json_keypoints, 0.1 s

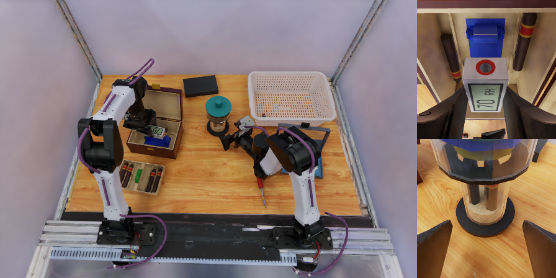R 416 -54 56, 77 64 -3, 64 -77 0, 84. L 389 257 88, 0 5 -100, 99 -16 -1, 40. Camera -167 0 976, 50 3 -86, 2 -100 -2
{"right": {"points": [324.2, -130.5, 59.2, 382.9, -13.6, 56.0, 449.7, -93.7, 55.5]}, "left": {"points": [388.2, 250.9, 208.0, 418.1, 251.9, 88.0, 359.0, 261.6, 88.4]}}

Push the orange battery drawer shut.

{"right": {"points": [324.9, -130.9, 60.9, 383.4, -13.7, 58.0, 450.6, -94.1, 57.8]}, "left": {"points": [387.5, 252.0, 203.4, 397.7, 256.2, 83.5, 378.0, 259.4, 83.6]}}
